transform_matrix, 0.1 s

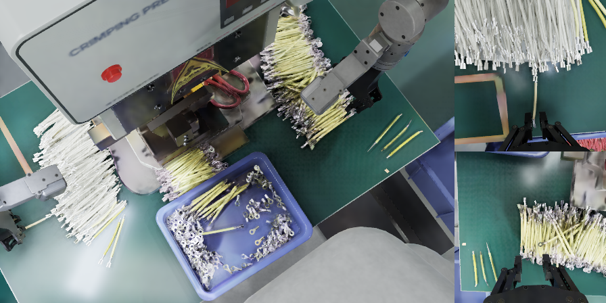R 290 -277 98, -3 25 -97, 99 10 0, 29. L 431 286 41, 0 -9 -100, -100 5 0, 12. Camera 138 61 1070, 19 -13 -97, -57 -82 0
right matrix: -0.099 0.995 -0.025 0.290 0.964 0.102 0.245 -0.277 0.247 0.000 -0.969 0.098; gripper: 0.029
left matrix: -0.052 -0.999 0.000 0.431 -0.995 0.052 -0.086 0.286 0.085 -0.004 -0.996 0.041; gripper: 0.012

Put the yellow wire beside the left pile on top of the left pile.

right matrix: -0.098 0.995 -0.025 0.290 0.964 0.101 0.245 -0.277 0.246 0.000 -0.969 0.098; gripper: 0.030
left matrix: -0.148 -0.989 -0.001 0.428 -0.988 0.148 -0.034 0.288 0.034 -0.004 -0.999 0.036; gripper: 0.011
